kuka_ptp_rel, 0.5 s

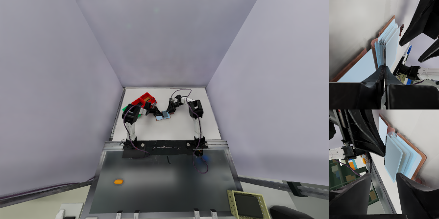R joints 17 134 94 -42 -65 8, 351 -32 56, -21 89 -41, 11 -40 -91, 44. L joints -19 118 53 18 52 -53, 329 37 27, 15 -88 -45, 14 -43 89, 2. Camera -162 13 954, 51 -1 -86, -1 -100 0

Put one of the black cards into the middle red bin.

R: PTP_REL {A1 -0.01, A2 0.00, A3 0.18, A4 -0.17, A5 0.00, A6 -0.05}
R: GRIP(44.5)
L: PTP_REL {A1 0.06, A2 0.02, A3 -0.06, A4 -0.30, A5 0.40, A6 -0.14}
L: GRIP(0.0)
